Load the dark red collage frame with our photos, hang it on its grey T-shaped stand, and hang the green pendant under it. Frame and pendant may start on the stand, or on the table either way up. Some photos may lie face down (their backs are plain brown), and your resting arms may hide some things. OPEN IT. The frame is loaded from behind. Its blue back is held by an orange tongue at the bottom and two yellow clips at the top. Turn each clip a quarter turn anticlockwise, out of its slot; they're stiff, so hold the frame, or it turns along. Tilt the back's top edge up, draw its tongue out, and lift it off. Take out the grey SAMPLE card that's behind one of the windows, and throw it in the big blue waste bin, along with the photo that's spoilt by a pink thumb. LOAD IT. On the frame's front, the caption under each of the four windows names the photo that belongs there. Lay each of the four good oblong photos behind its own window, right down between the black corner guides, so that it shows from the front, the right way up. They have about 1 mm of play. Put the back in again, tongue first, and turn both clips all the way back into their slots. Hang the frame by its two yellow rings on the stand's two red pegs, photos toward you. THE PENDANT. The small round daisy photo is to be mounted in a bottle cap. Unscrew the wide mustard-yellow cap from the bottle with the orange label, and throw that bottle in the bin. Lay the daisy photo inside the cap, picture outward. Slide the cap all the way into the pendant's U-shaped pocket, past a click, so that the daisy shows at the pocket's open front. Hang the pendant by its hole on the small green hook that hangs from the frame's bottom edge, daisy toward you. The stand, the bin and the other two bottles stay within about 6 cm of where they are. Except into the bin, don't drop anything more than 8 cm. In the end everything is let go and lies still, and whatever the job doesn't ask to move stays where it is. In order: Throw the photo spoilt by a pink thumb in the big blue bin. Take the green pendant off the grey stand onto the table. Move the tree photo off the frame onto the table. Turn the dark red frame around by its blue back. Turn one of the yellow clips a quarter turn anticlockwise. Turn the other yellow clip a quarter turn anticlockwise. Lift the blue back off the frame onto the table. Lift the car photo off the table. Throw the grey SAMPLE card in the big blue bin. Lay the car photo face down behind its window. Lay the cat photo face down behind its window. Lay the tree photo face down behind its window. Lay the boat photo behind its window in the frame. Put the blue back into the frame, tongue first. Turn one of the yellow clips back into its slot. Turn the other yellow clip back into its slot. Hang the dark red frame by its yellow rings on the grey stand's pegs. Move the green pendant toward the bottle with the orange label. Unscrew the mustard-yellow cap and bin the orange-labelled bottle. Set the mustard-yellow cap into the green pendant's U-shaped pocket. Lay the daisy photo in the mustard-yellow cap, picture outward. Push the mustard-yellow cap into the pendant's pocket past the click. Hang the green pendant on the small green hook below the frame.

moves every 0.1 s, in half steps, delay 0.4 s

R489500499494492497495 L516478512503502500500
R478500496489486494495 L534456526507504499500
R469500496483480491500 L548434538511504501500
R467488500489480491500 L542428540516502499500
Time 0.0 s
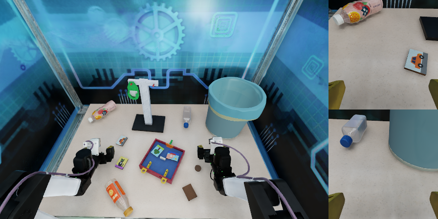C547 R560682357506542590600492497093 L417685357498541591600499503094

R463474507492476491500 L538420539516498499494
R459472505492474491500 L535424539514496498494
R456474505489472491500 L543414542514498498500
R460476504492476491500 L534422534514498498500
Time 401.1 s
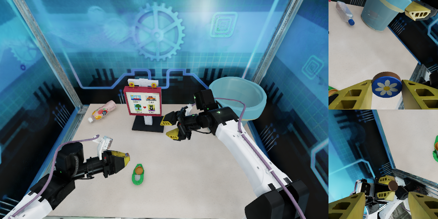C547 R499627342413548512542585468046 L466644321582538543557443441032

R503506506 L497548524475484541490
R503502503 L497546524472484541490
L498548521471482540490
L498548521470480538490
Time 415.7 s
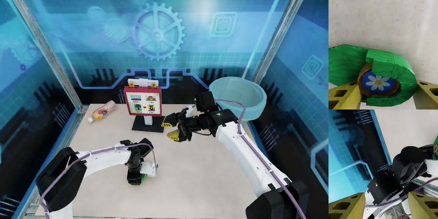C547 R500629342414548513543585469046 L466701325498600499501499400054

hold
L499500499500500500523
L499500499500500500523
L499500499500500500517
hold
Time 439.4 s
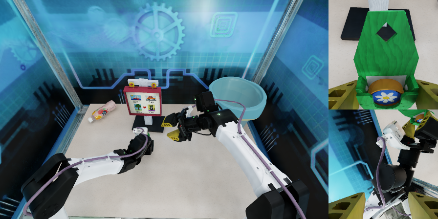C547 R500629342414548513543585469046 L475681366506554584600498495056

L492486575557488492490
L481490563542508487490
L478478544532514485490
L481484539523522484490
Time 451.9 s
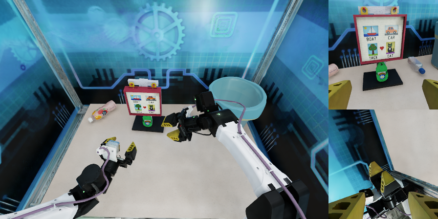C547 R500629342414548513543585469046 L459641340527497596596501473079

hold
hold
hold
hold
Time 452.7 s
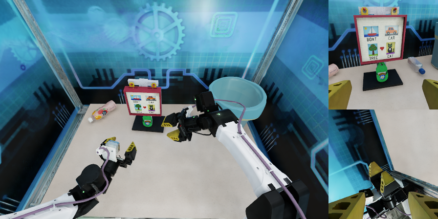C547 R500629342414548513543585469046 L459641340527497596596501473079

hold
hold
hold
hold
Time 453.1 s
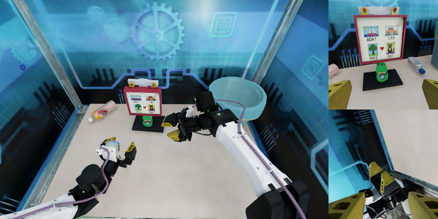C547 R500629342414548513543585469046 L459641340527497596596501473079

done
